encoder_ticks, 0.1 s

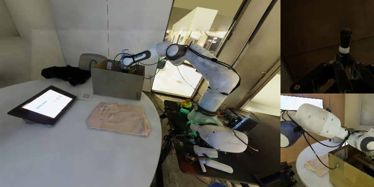R joints -43 66 24 -56 -27 117 -9, 668 -386 54, -4 -1 -100, 18 98 -2, 17. Camera 442 538 513, 3 -85 -52, -98 -13 15
1563,2799,2322,1406,1746,3374,1944,17

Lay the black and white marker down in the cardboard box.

1562,2814,2331,1416,1750,3393,1924,45
